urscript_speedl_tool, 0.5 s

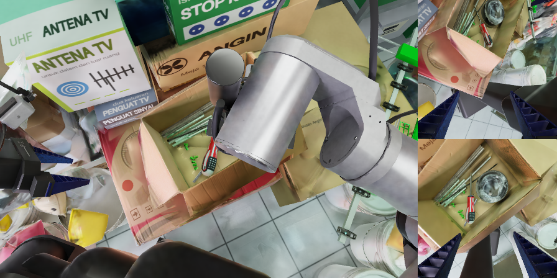R 74 520 157, 4 97 24, 99 0 -16, 85. L -252 501 87, 63 77 9, 68 -49 -55, 84. Camera 764, 0 96 28, 100 0 0

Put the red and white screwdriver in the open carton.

speedl(in_tool([0.000, -0.001, 0.003, 0.00, 0.00, 0.00]), a=5) # right
rq_move(46) # right
speedl(in_tool([0.000, 0.000, 0.000, 0.00, 0.00, 0.00]), a=5) # left
rq_move(47) # left
